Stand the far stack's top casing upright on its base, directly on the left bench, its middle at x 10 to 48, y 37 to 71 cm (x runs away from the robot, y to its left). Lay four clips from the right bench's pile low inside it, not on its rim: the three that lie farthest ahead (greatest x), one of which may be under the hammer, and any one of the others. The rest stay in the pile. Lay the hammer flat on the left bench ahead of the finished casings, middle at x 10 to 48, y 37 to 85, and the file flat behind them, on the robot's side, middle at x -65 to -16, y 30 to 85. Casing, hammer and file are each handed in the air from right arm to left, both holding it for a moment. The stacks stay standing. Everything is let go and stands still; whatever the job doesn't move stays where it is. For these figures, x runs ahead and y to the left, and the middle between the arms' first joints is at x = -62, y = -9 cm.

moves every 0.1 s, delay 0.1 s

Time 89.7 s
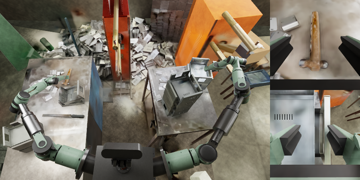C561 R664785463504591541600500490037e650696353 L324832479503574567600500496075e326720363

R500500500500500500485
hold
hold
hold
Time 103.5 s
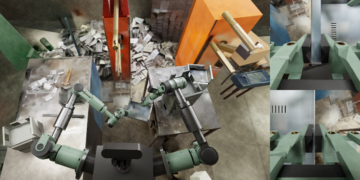C561 R515837404462592512528500596003e562687369 L484824383513589544596500472012e408722379

L500500500500500500488
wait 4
R499500500500500500538
R500500500500500500538
R500499500500500500532
R500500500500500500513
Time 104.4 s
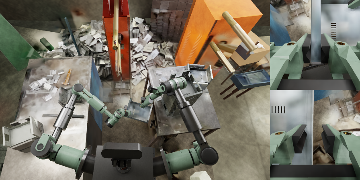C561 R515836405461592512528500596033e562687369 L483824383513589544596500471012e408722379

hold
hold
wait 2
R501477502500500500537
R502455504500500500537
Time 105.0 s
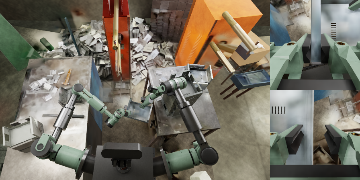C561 R515835404461592511528500596043e562685369 L483824383513589544596500471012e408722379

R501468504500500500528
R501490502500500500510
hold
hold
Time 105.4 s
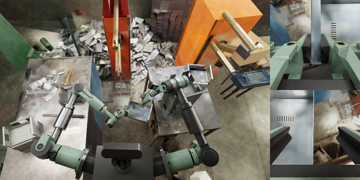C561 R514825405461591511527500596075e562677366 L483824383513589544596500471012e408722379

hold
R500499498e504500501
R500496492498501503500e511497502
R500490484496503506500e520493503
R498483477494506509500e530490503
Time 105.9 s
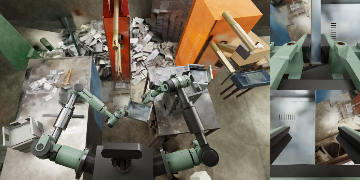C561 R515824403459591510529503596075e566676366 L483824383513589544596500471012e408722379

R495476472493506512500e539487503
R491467468492507514500e546486501
R486458466492507516500e552485499
R482448467493507518500e556486496
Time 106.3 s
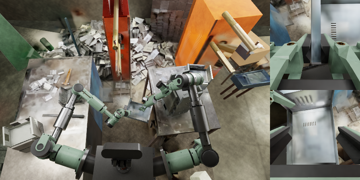C561 R512813390444582505535518592075e582671366 L483824383513589544596500471012e408722379

R480440468494508519500e559487492
R480433469495507519500e560489488
R482428472496507519500e559491485
R485427475497506519500e556494483
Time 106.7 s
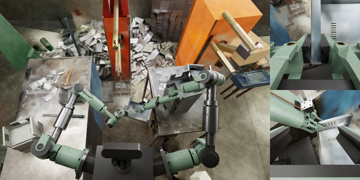C561 R503787375424564506535534587075e606666362 L483824383513589544596500471012e408722379

R489429478497505517500e552497481
R492433480499504515500e547498481
R496441482500503513500e540500482
R499452486499503511500e533502484
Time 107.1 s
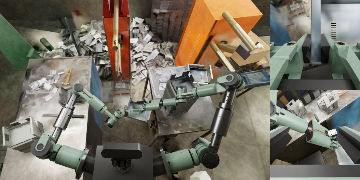C561 R498759366411545510531543585075e626664355 L483824383513589544596500471012e408722379

R500464490501502508500e524502488
R500479494500501504500e514501492
R500493497e505500497
R501499500
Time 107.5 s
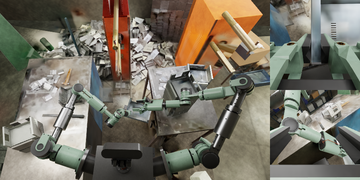C561 R497746362407536512529546584075e635665350 L483824383513589544596500471012e408722379

hold
hold
hold
hold
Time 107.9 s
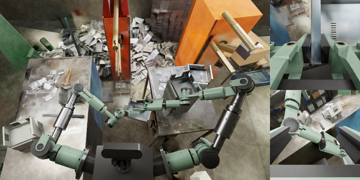C561 R497746362407536512528545584075e635665350 L483824383513589544596500471012e408722379

R498499499e500502502
R493498496499499502500e499508506
R487497493498499505500e497517513
R482496492497498507500e496526518
R478494491495499509500e496534521
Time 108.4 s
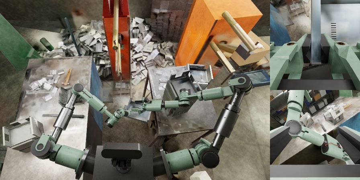C561 R494744361406532510525547584075e635670353 L483824383513589544596500471012e408722379

R476491493496499510500e496542523
R476490497494501511500e497549522
R477488504494503513500e498556521
R480488511492506513500e499562517
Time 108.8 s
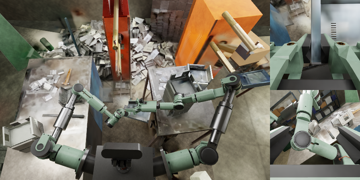C561 R484740359402517509517555582075e634688362 L483824383513589544596500471012e408722379

R485490520493508512500e501566512
R491495528492510511500e503568506
R497500535492512510500e504569500
R503507541492514508500e505568494
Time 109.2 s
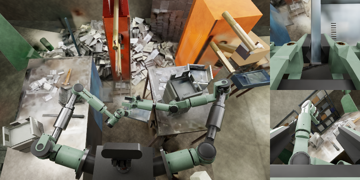C561 R478736369402500521516564575075e634715366 L483824383513589544596500471012e408722379

R509513544492515506500e506565488
R514520544492515504500e507560483
R518525542492514503500e507554480
R521528538492513501500e507547479
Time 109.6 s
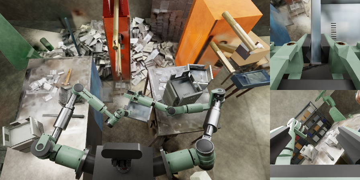C561 R483741387409495541526572565075e636740361 L483824383513589544596500471012e408722379

R521529533494512500500e507540479
R519527526494510499500e505531482
R515521518496507499500e504522486
R509512510497504500500e503513491
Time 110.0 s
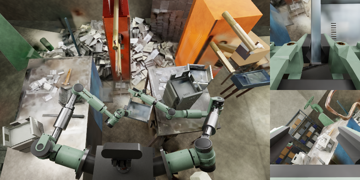C561 R491752399417500556536576554075e639755353 L483824383513589544596500471012e408722379

R503505503e501505496
hold
hold
hold
